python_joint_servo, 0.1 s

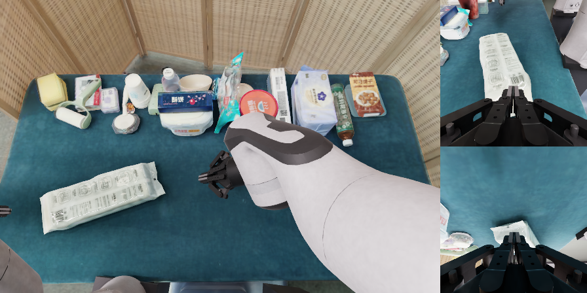R joints 33 4 -3 -149 86 140 -5, 345 68 131, -6 71 -70, -100 -8 1, 2. L joints 25 34 52 -119 -39 79 136, 193 563 147, 16 -82 -56, -98 -18 -2, 1. Camera 166 16 849, 36 3 -93, 12 -99 1
right.servo_j([0.582, 0.068, -0.044, -2.605, 1.509, 2.437, -0.081])
right.gripper.move(0.002)
left.servo_j([0.434, 0.591, 0.912, -2.084, -0.673, 1.375, 2.375])
left.gripper.move(0.001)

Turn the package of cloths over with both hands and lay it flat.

right.servo_j([0.590, 0.226, -0.015, -2.504, 1.648, 2.386, -0.210])
right.gripper.move(0.000)
left.servo_j([0.594, 0.779, 0.785, -1.938, -0.731, 1.283, 2.420])
left.gripper.move(0.000)
